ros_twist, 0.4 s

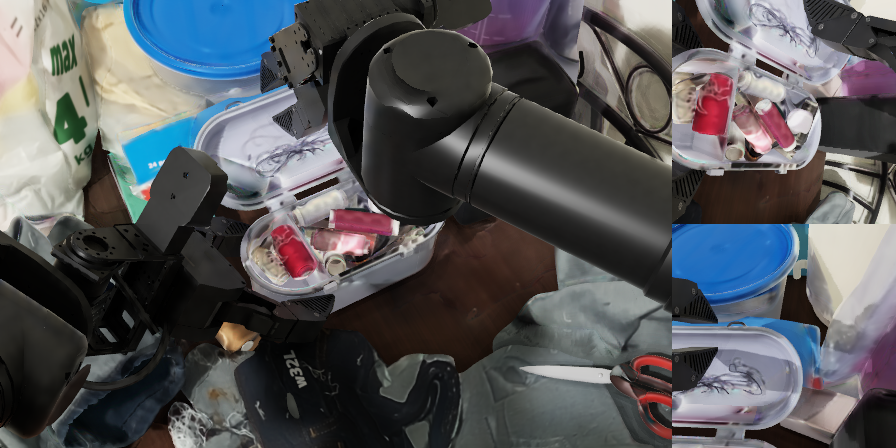R 728 -45 121, 61 11 -79, -77 -15 -62, 23. L 595 -14 28, 28 -71 -64, -93 -37 0, 87. Camera 95 123 782, 57 -20 -79, -32 -95 0

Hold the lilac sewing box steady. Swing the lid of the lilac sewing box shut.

right_twist: {linear: {x: -0.012, y: -0.002, z: -0.030}, angular: {x: 0.00, y: 0.00, z: 0.00}}
right_gripper: {position: 0.022}
left_twist: {linear: {x: 0.000, y: 0.000, z: 0.000}, angular: {x: 0.00, y: 0.00, z: 0.00}}
left_gripper: {position: 0.077}
